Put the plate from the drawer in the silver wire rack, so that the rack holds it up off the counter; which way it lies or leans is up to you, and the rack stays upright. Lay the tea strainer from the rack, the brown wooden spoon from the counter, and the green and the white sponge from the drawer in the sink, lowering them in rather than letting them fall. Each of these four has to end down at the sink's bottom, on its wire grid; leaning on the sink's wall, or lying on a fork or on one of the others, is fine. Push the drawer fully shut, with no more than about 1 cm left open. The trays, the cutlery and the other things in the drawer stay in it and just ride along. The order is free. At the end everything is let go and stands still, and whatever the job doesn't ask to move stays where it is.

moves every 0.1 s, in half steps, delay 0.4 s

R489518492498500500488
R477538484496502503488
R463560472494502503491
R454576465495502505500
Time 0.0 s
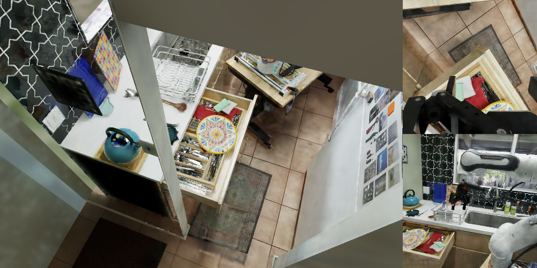C559 R577798575514598488555482419088e650749666

R449584464495502505500
R461564472494500503500
R461564472494500503500
R458564468492500503500
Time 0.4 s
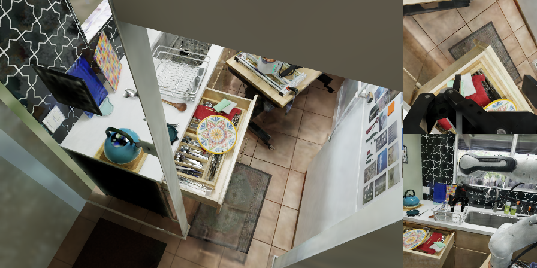C559 R573804572513598486554481418076e649748665

R454570465491502506500
R463558472492500503500
R461562470492500503500
R458564466490500504500
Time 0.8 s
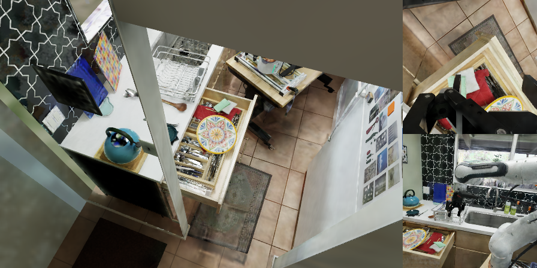C559 R567814567511598485553481418076e645745662

R451572463488502504500
R461560472492500503500
R459564472492500503500
R456566469492500503500
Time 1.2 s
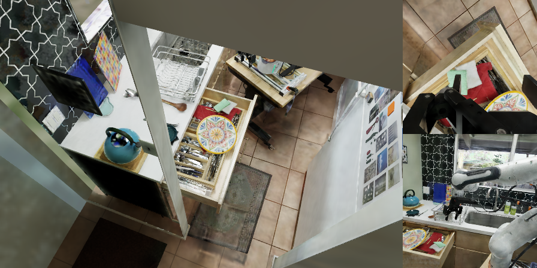C559 R561823563509598482553481417076e641743657

R450572466490502504500
R461560472492502501500
R459564472492500503500
R454566469490500504500
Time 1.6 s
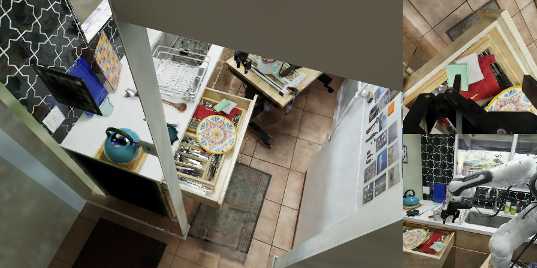C559 R556833559506598480553480417076e636740652

R448574466491500506500
R459560472492500503500
R459564472492500503500
R456566469492500503500
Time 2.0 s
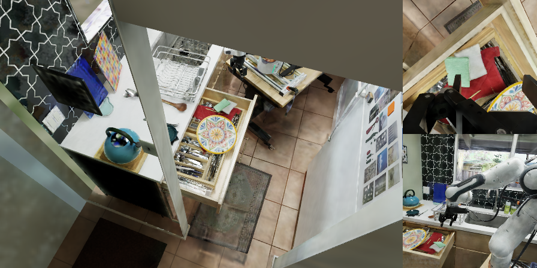C559 R549844554504597477552478417076e628737645

R449572464491500506500
R459558470493500505500
R455562471495498505500
R448564468495498507500
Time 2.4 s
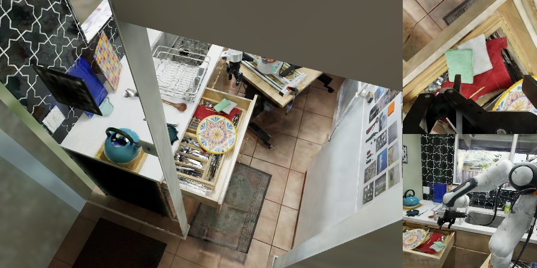C559 R544852551502597475551477417076e621736638

R441570463493498507500
R448558468495500505500
R446564470495500507500
R445562473495498509500
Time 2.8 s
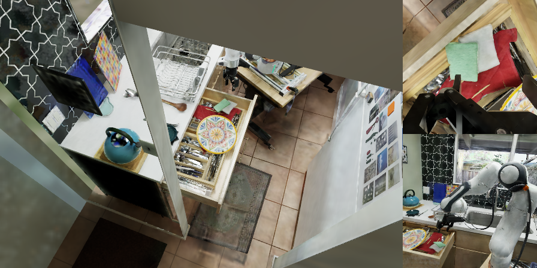C559 R538863548499596472551477417076e612737629

R445560475495498509500
R449554476495498509500
R456542481497498507500
R463532482497498507500
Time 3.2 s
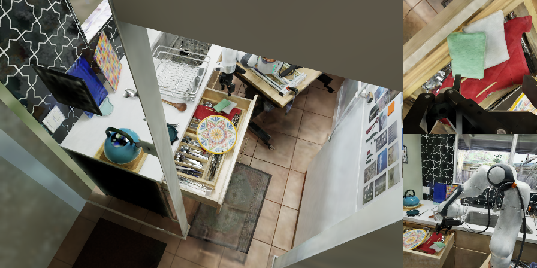C559 R532872545497596471551476417076e605738622

R467526483497498507500
R469520485497498507500
R473518486497498507500
R477516485497498507500
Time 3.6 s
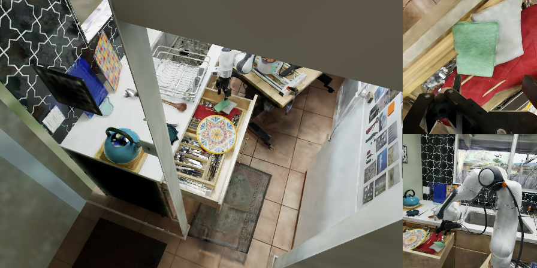C559 R527879544495595470552477418076e599741615

R478514487497498505500
R480514487
R480512487499498504500
R482508489
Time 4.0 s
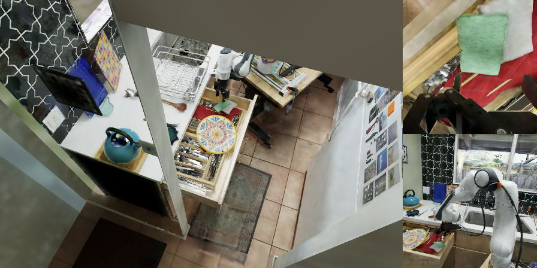C559 R524882543493595469552477418076e595743612

R484504490
R487500492
R489498494
R491498495
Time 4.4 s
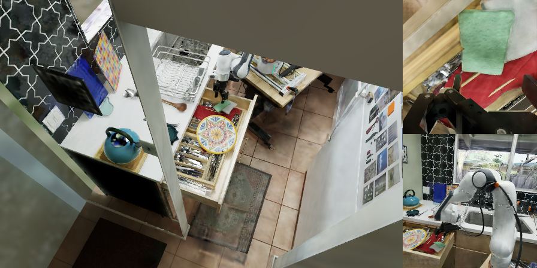C559 R523885542493595469552477418076e594744610

R495498497
hold
hold
hold
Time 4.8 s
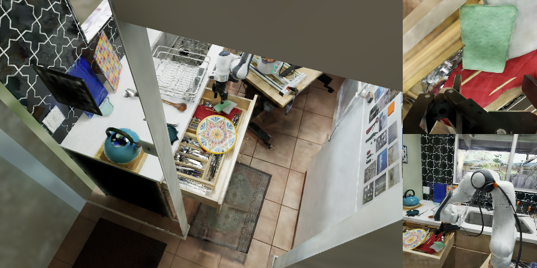C559 R522885541492595469553478418076e593745609

hold
R497524496498500500500
R496546488
R495562485496500501500
R493568481
R491562481
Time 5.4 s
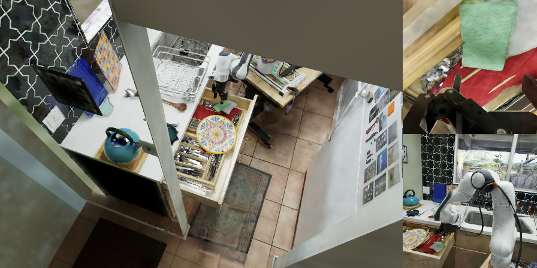C559 R522885541492594468553477419076e592746608

R489554482
R489544480
R489540480
R491532483
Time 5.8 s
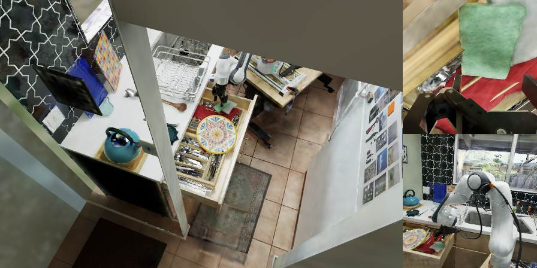C559 R522893539492594467553476419076e588749604

R492524487
R492514491
R495506495
R495500497500500502464
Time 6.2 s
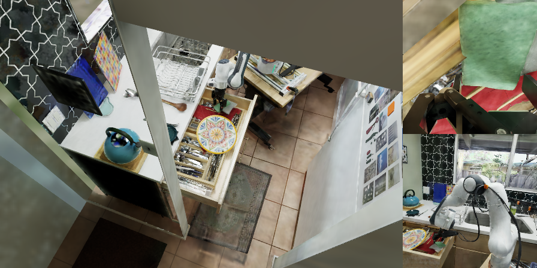C559 R521900537492594467553476419076e583753600

R497498496500500502464
R498498498500500502468
R504502499500498500479
R508504499500498498483
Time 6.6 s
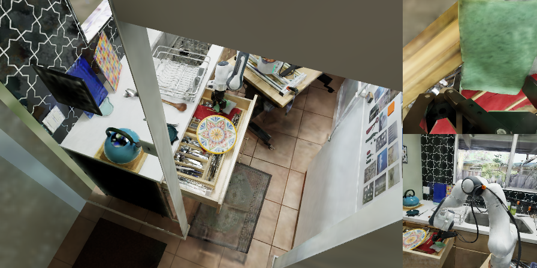C559 R520902536492594467553476419072e581755599

R506502501500498498483
R506502501500500498483
R504502501
R504502501
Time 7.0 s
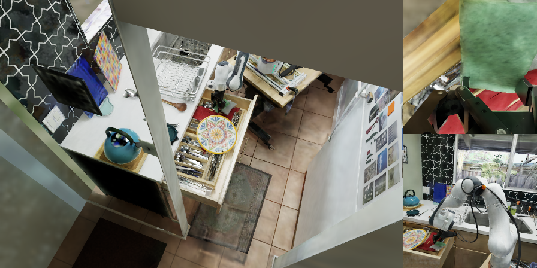C559 R520901536491594467554476419058e581755599

R504502501
R504502501
R507482507
R510460513
R522428511
R536396508
R543382505
R553378501
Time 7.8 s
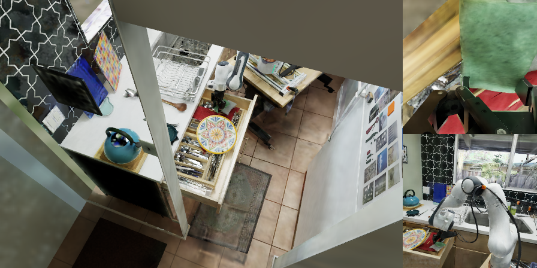C559 R520901536491594466553476419058e582754600

R546408507
R535438513
R521464517
R511478516
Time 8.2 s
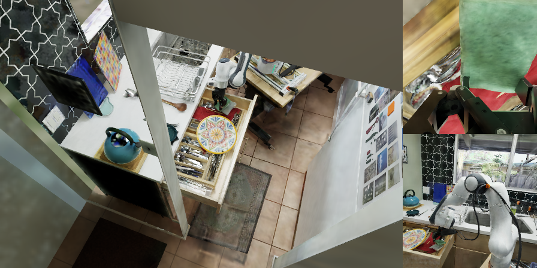C559 R523891535491594466555476420058e588749603

R506484513
R506482509
R505480505
R506482501
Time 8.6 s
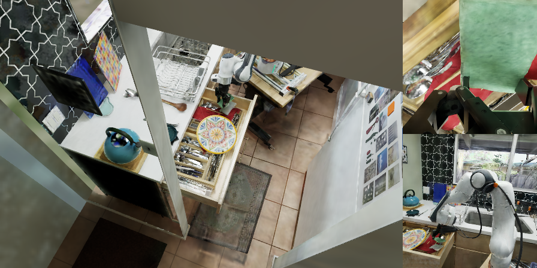C559 R526885535492594466555476420058e594745608

R504488501
R502494502
hold
R498504500
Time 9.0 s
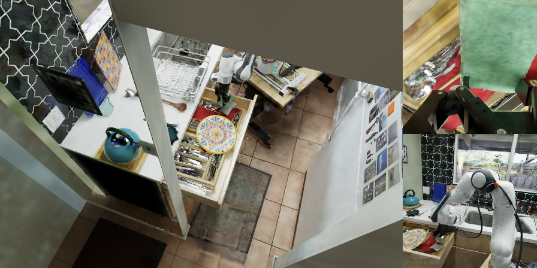C559 R527883536491594467554476419058e595744608

R498506498
R498504498
R495504497
R495504497
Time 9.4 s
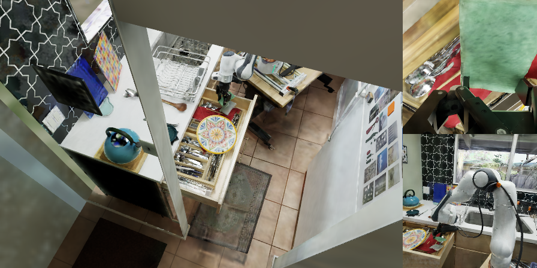C559 R527882536491594466553476419058e596744610

R495504497
R495504497
R495504497
R495504497
R495504497
R495504497
R495502497
R495502497
R497500496
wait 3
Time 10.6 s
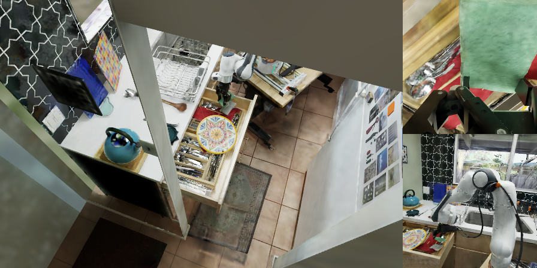C559 R527883536492594467553476419058e595744609

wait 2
R502480524499498504490
R506460548497496507490
R508432584496494511490
R511406616494492513490
R513394640494494513490
R521414612493494509490
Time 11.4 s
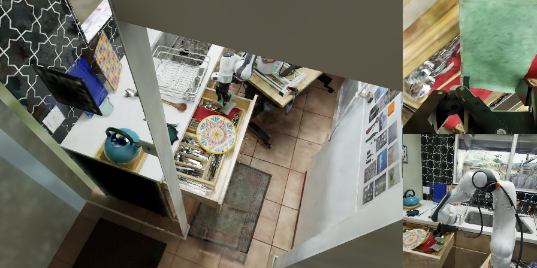C559 R526882536491594466554476419057e597743611

R527418615495494507490
R526432607497496505490
R520440610
R514444611
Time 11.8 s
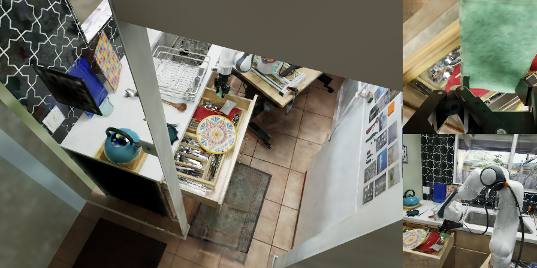C559 R523872551486592464556478420057e603739621

R516456583500498500490
R511460581500500500490
R509464582502500500490
R503464593502502498490
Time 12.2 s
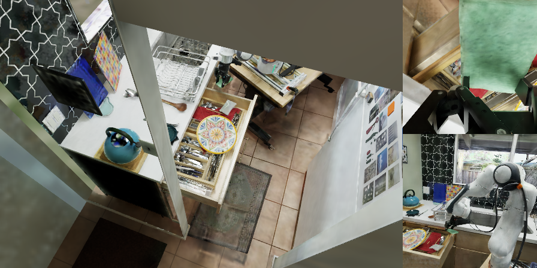C559 R523864564484592464557479421057e613736633

R506470576
R503470579502504498490
R499472579502504498490
R493474590504506497490
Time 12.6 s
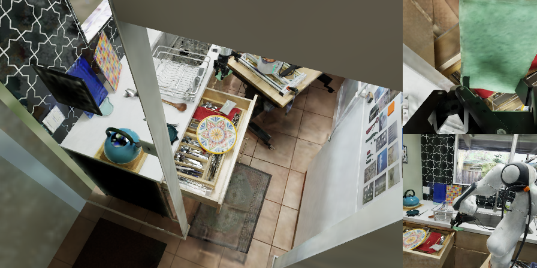C559 R522859575484592465557480420057e620736639

R498478571
R489480571501504496490
R481482572503504495490
R471482582503504495490
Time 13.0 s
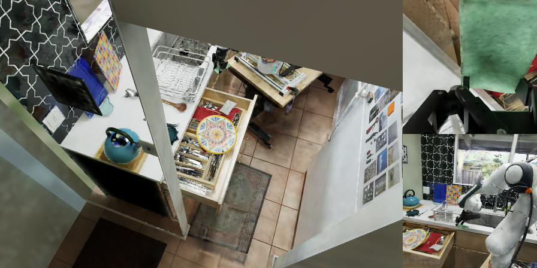C559 R519856587484593467555481418057e624737642

R474484565
R466490564503502495490
R458498564505502495490
R447504572507502493490
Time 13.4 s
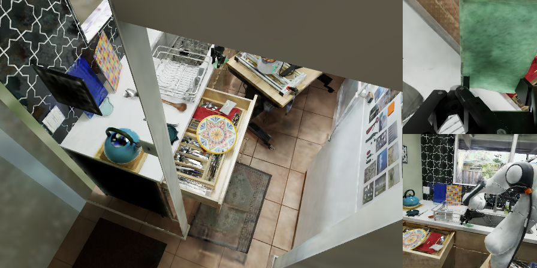C559 R516854597484594470551482416057e626737643

R457506558505500493490
R451512559505500493490
R443514560507500493490
R434516566507502491490
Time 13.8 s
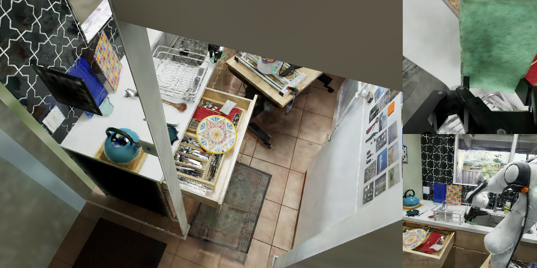C559 R510852607484595472548483414057e624737642

R448514553505502493490
R442520552505502493490
R437524551507500493490
R430526556507502491490
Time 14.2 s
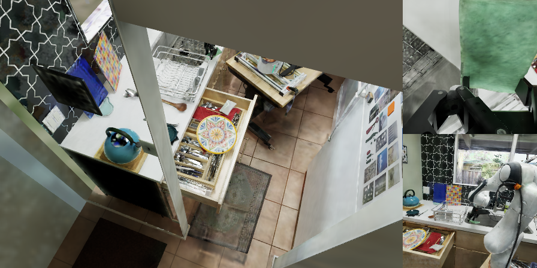C559 R503853615486596475546484413057e617736640

R442520544505500491490
R439526547505502493490
R434530545503502493490
R427534551503504493490
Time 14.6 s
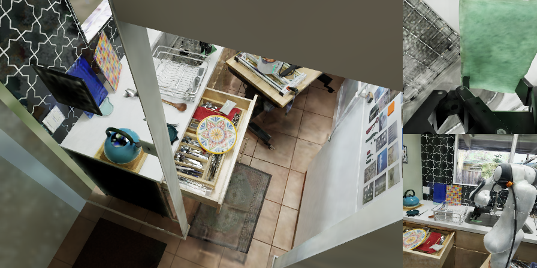C559 R495856623487597478543485411057e608737638

R441528538501502494490
R439534538501502496490
R437540537501504496490
R432546542501506496490
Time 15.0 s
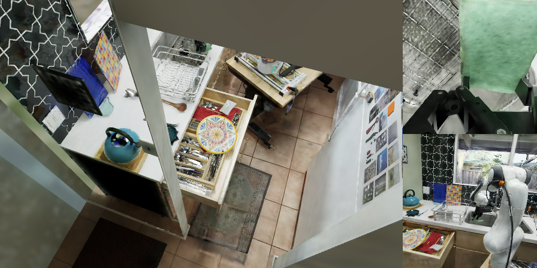C559 R486860630489598482541488410057e597739635

R445538533
R445546533500504498490
R444554531500506500490
R439562534500506500490
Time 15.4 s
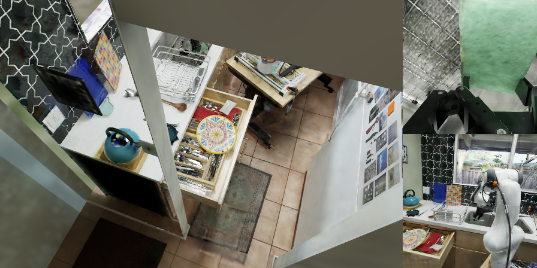C559 R478865637491598485538489408057e587742632

R450550529
R450562527501506504490
R451570524501508508490
R449582523500510510490
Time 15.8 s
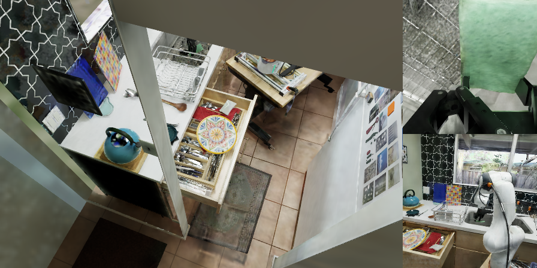C559 R472872642492599486535490407057e577747631

R460566517499506508490
R462570514499506508490
R462574514500508510490
R460582515500510512490
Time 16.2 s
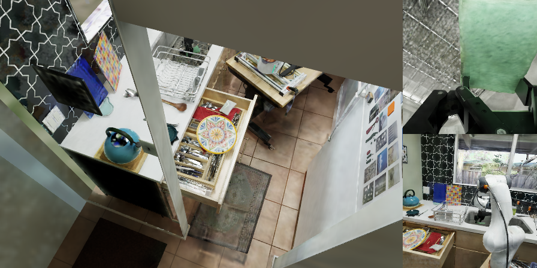C559 R467881646490599488531491405057e569753629

R467566511500508510490
R469572511499506508490
R469570511499506508490
R471570509499506508490
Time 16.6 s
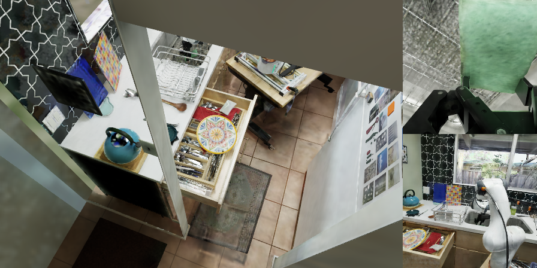C559 R463892649487599489527493404057e562759629

R473566509499504508490
R477550506499502508490
R480540503499502508490
R482530501497502507490
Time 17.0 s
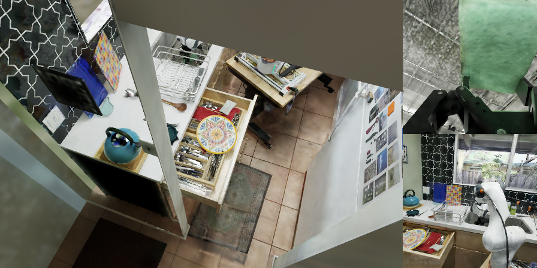C559 R461903651485598491523494403057e556765629

R484526501497500507490
R486522500497500507490
R488522500
R488520500
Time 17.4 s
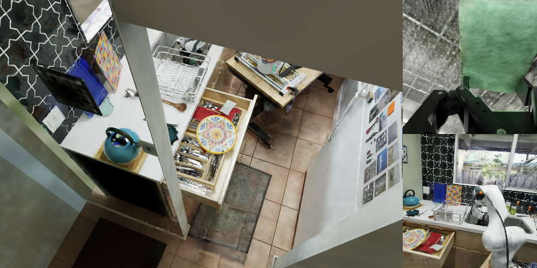C559 R460910652484598491522495403057e552770630

R490520500
R490520500
R490514500499500504531
R490508500499500504531
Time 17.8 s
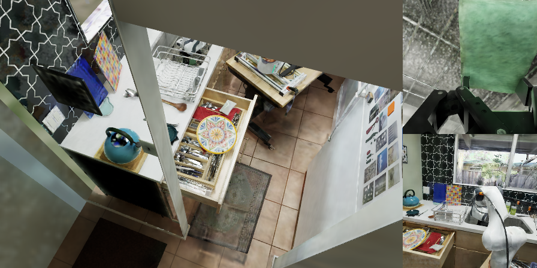C559 R459914652483598491522494403057e550772631

R489504498499500504530
R489500498499500504520
R491500497499500504510
R494500499
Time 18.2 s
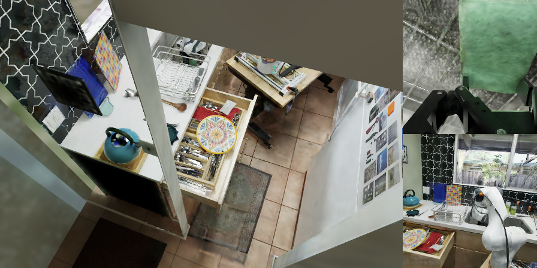C559 R459916652483598491522494403069e549773631

hold
hold
hold
hold
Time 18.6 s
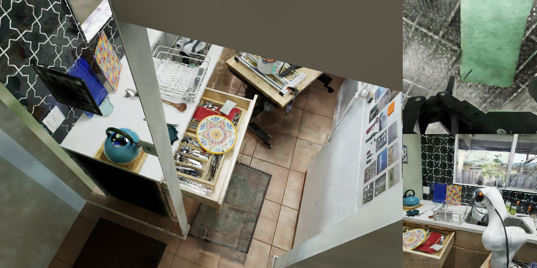C559 R458916652482598490522494403088e549774631

hold
hold
hold
hold
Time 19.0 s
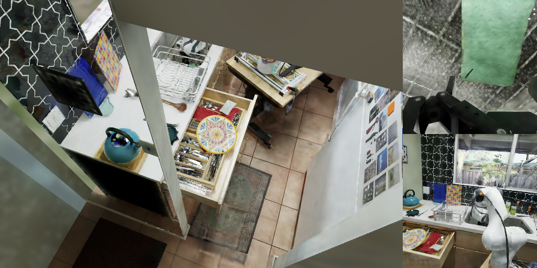C559 R458916652481598490522494403088e550773631

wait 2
R502468500
R502434498
R513390492500498498500
R528354483499496496500
R555336467496492490500
R564374467496494488500
R583378460494492487500
R596384458495490485500
R608374452495488483500
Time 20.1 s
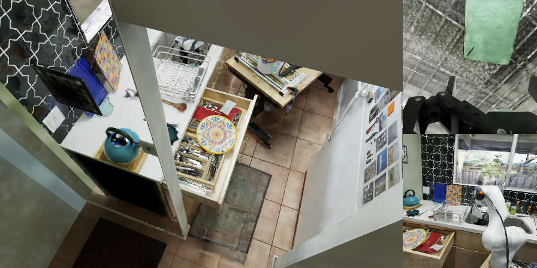C559 R454902651479597490526495403088e554767631

R620370442495486483500
R604402454498492486500
R614406451498490486500
R616428453500492486500
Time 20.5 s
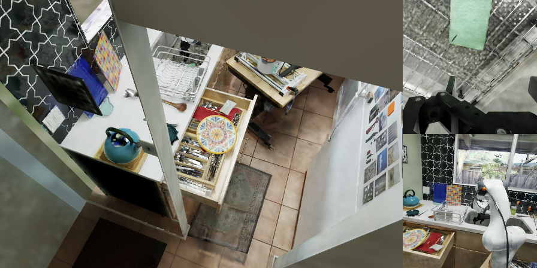C559 R460885646483598486532492406088e565756630

R622438452501490484500
R621442450502492486500
R601456463502494488500
R602462465502496488500
